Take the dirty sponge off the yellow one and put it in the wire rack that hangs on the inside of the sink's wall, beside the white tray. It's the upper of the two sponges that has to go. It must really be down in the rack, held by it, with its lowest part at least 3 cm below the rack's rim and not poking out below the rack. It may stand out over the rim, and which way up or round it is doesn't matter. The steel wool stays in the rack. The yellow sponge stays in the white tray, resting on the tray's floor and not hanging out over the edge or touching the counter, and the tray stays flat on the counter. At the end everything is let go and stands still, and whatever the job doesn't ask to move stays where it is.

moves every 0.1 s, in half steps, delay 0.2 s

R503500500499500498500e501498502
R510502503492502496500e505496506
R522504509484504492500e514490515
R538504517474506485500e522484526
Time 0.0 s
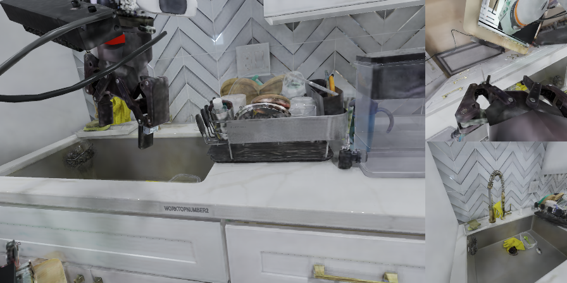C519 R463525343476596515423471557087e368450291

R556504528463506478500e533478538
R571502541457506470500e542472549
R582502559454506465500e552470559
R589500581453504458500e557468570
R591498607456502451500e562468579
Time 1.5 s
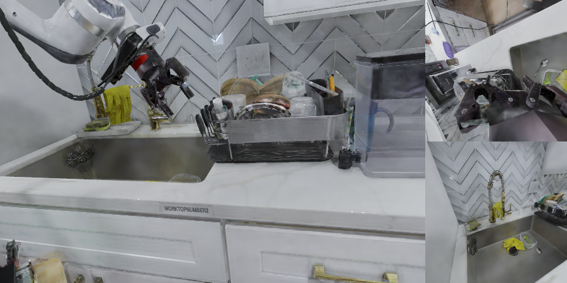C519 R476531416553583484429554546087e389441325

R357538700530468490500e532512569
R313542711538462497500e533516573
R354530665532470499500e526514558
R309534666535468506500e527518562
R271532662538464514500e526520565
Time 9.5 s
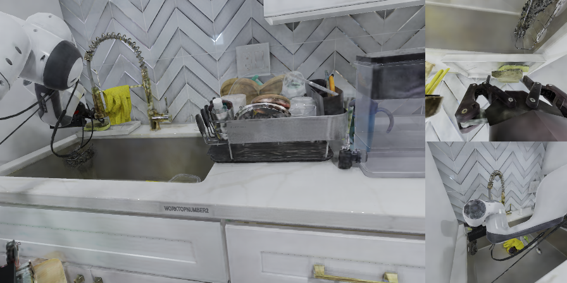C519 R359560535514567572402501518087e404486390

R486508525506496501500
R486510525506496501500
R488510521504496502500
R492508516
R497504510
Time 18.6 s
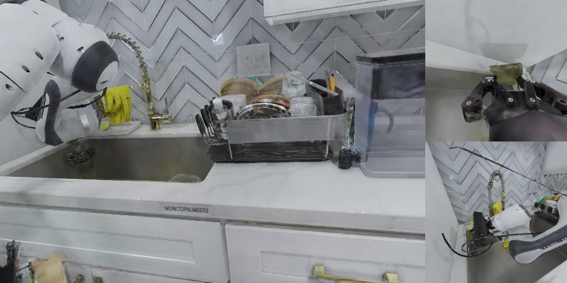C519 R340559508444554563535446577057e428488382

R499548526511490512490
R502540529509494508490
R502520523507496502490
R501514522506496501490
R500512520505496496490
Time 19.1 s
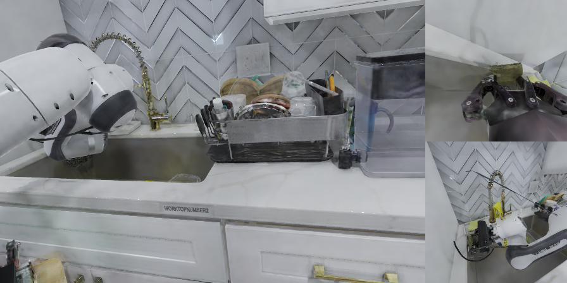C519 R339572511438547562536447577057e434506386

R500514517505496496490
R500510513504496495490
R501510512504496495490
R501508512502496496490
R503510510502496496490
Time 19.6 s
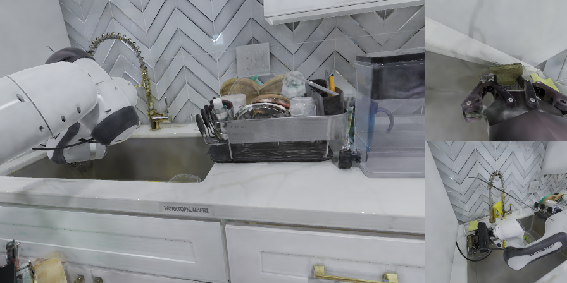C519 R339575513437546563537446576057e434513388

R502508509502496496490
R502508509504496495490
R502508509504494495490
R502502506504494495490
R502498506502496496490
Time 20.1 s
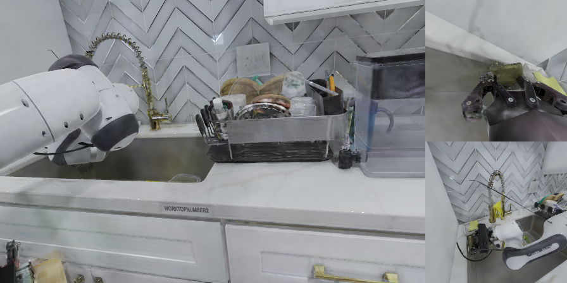C519 R339578515437546563537446576057e434516388

R504494502502496496490
R504494502504496495490
R503492500504496495490
R503492500504496495490
R504494499
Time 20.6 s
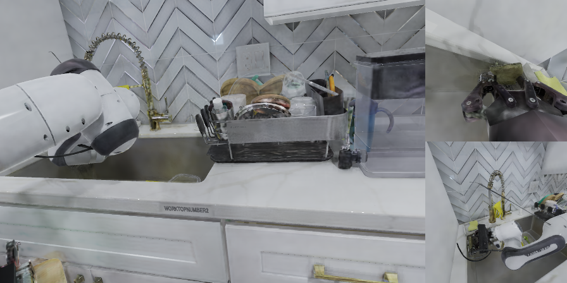C519 R339579516437545563536446576057e433518388

R504496499
R505498496
R502500496
R499502496
R499500496
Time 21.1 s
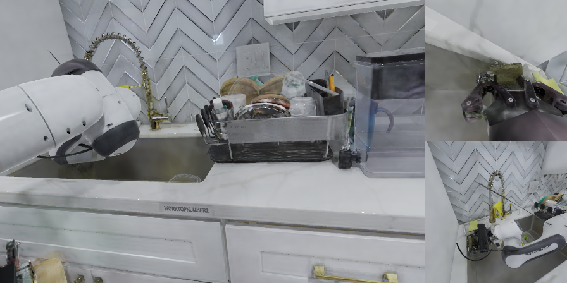C519 R339578516437546562534444576057e434519388

R498500497
R499498496
hold
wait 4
R500500500499500498520
R500500500499500498520
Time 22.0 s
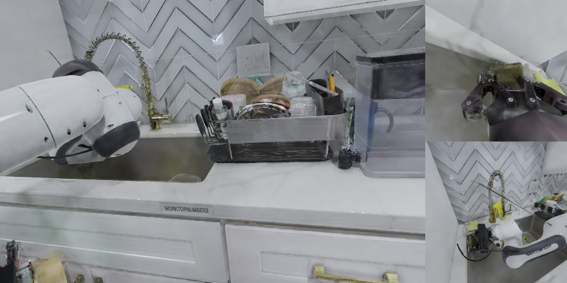C519 R339578516436546562534444576057e434519388

R500500500499500498520
R500500500499500498513
hold
hold
hold
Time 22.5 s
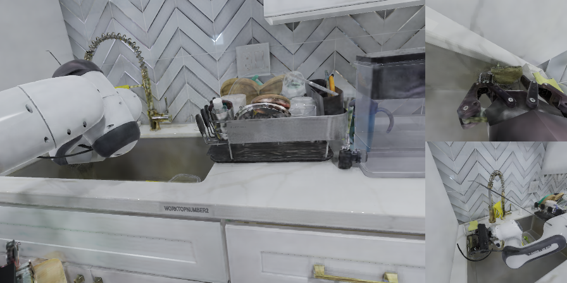C519 R339578516436546562534444576077e434519388

hold
hold
hold
hold
hold
R506496495
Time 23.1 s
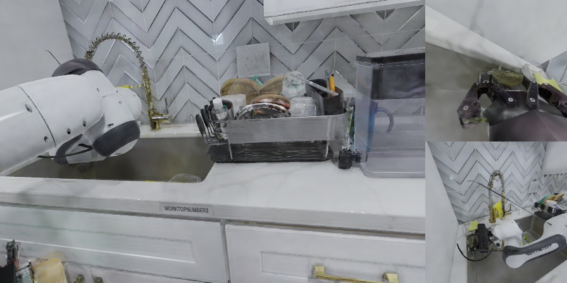C519 R339578515437546562534444576077e435518388

R513492488
R525482476
R535474464
R543460448500502503510
R545446436500502503510
R541430424500502503508
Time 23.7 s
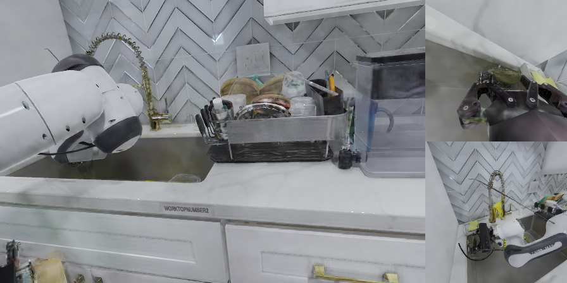C519 R342576513437547562533444576078e437515386

R536422415
R524438432
R512458453
R504474475
R494480489504500505500
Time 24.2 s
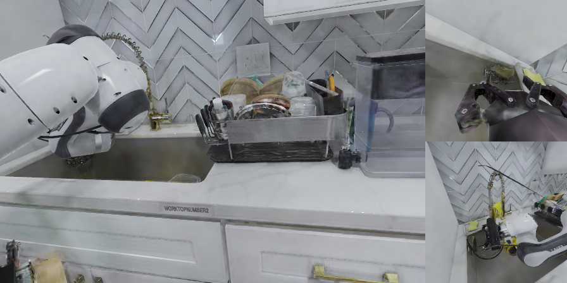C519 R349567502438548562533445577087e444503378

R495482496505500506500
R496482501505500506500
R500484503505502506500
R500488503504502505500
R500492503
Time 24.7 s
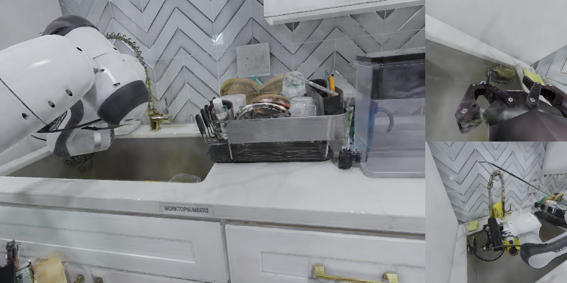C519 R349566500437548561533445577087e445500376

hold
hold
R501504502
R501504502
R501504502
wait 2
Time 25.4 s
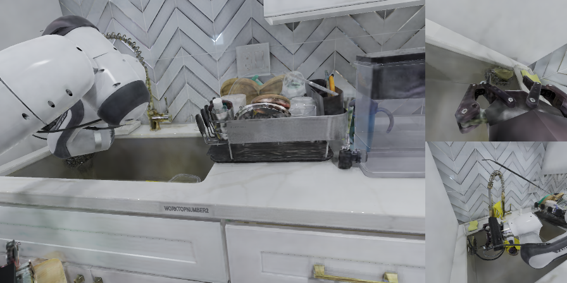C519 R349564500437546562534444576087e445500376

hold
hold
hold
hold
hold
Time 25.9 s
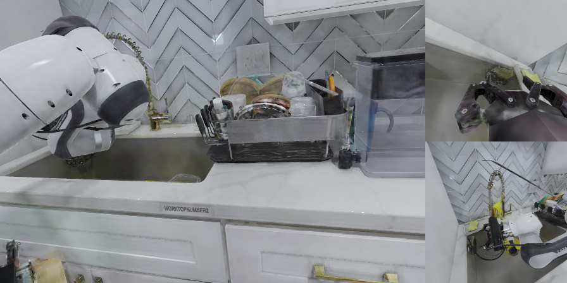C519 R349564500437546562534444576087e445500376

hold
hold
hold
hold
hold
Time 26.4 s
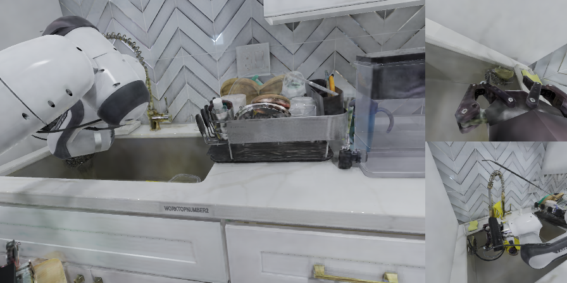C519 R349565500437546562534444576087e445500376

hold
hold
hold
hold
hold
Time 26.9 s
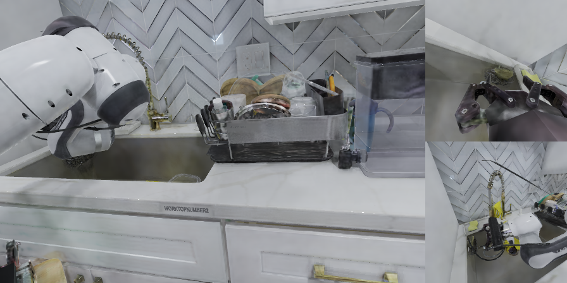C519 R349565500437546562534444576087e445500376

done
